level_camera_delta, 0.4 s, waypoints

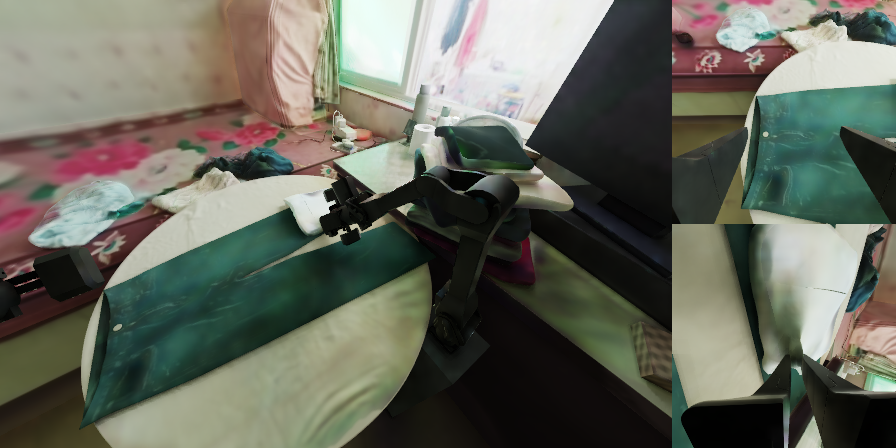R -5 499 559, -34 66 67, -36 -75 56, 7. L -440 290 166, -40 66 63, 84 0 54, 86. Camera 561, 0 69 72, 100 0 0

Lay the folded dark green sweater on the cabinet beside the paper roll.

R579383534499514500526 L500500500500500500500
